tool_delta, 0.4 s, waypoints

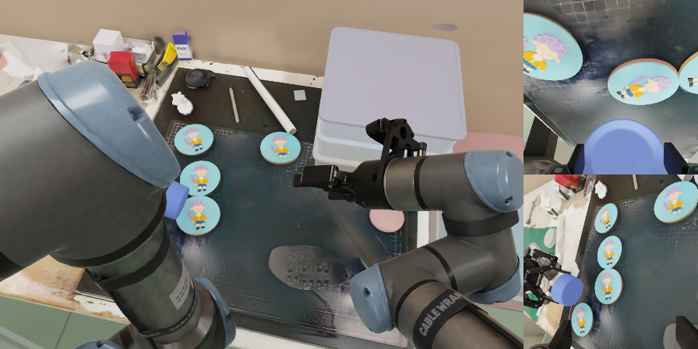R 88 639 378, -64 67 36, 74 66 9, 88. L -197 759 424, 69 68 -24, 31 3 95, 71. Camera 875, 0 85 53, 100 0 0

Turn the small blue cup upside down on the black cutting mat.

R492480571518497500500 L437525549502448503481
